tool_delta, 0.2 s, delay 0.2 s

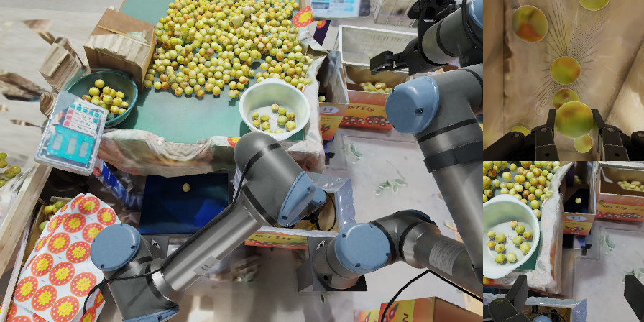R 381 498 547, -1 86 52, 100 0 1, 88. L 205 1250 392, -29 96 -6, 14 -2 -99, 34. Camera 1333, 2 87 50, 100 -2 0

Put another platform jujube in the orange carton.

L502500506500500500466
